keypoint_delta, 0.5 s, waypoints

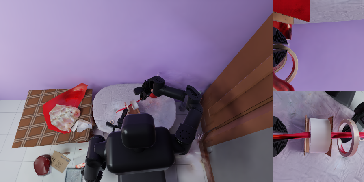R 29 1220 555, -24 96 -14, -49 1 87, 10. L -117 1290 477, 28 3 96, -3 -100 4, 10. Camera 1440, -1 89 46, 100 2 0

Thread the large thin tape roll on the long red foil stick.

R500500500495500509505500491 L523504513501509500501490500
